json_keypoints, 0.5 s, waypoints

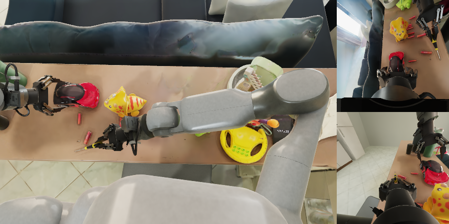R 207 249 44, -26 76 -60, 95 31 -2, 14. L 364 390 84, 40 -30 -86, -91 -8 -40, 89. Camera 115 -18 892, 28 3 -96, 13 -99 0
{"right": {"points": [237.8, 157.8, 115.7, 190.2, 243.1, 43.9, 222.9, 253.9, 43.3]}, "left": {"points": [315.5, 426.7, 187.4, 314.0, 385.9, 62.1, 413.6, 394.9, 105.4]}}

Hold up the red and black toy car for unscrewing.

{"right": {"points": [238.9, 152.6, 101.7, 197.9, 239.7, 29.4, 216.9, 245.9, 28.9]}, "left": {"points": [305.1, 439.6, 213.8, 303.7, 398.7, 88.4, 403.6, 407.7, 132.1]}}
